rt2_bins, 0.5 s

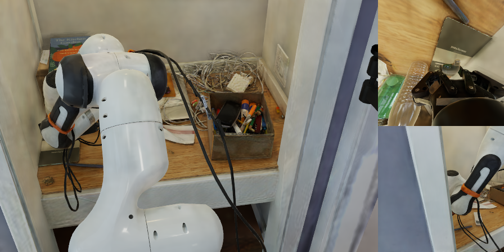R 706 316 46, 41 20 -89, -42 91 1, 50. Camera -445 -40 961, 78 -5 -62, -7 -100 0

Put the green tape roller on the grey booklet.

0 130 129 115 128 128 128 223
